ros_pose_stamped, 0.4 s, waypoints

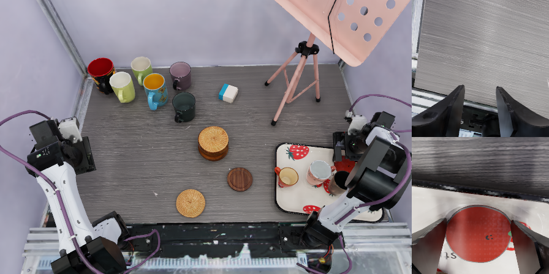R 271 -475 20, 37 -1 -93, 0 -100 1, 74. L 179 391 176, 48 13 -87, 27 -96 1, 38. Camera -172 10 951, 50 2 -86, -1 -100 -2
right_pose: {position: {x: 0.2707, y: -0.4746, z: 0.0199}, orientation: {x: 0.982, y: -0.002, z: 0.188, w: 0.004}}
right_gripper: {position: 0.0744}
left_pose: {position: {x: 0.1791, y: 0.3908, z: 0.1757}, orientation: {x: -0.957, y: -0.134, z: -0.255, w: 0.033}}
left_gripper: {position: 0.0382}

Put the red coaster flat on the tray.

right_pose: {position: {x: 0.2707, y: -0.4740, z: 0.0174}, orientation: {x: 0.983, y: -0.002, z: 0.183, w: 0.003}}
right_gripper: {position: 0.0868}
left_pose: {position: {x: 0.1793, y: 0.3909, z: 0.1759}, orientation: {x: -0.957, y: -0.133, z: -0.255, w: 0.033}}
left_gripper: {position: 0.0380}
